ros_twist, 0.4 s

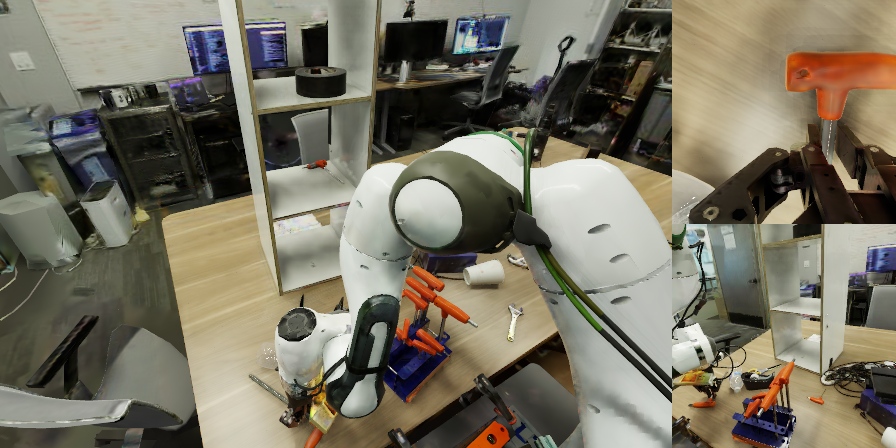R 383 278 15, 1 1 -100, -53 85 1, 14. Camera 28 368 832, 73 -36 -59, -44 -90 0

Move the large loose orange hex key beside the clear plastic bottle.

twist: {linear: {x: -0.004, y: 0.020, z: 0.043}, angular: {x: 0.00, y: 0.00, z: -0.12}}
gripper: {position: 0.000}
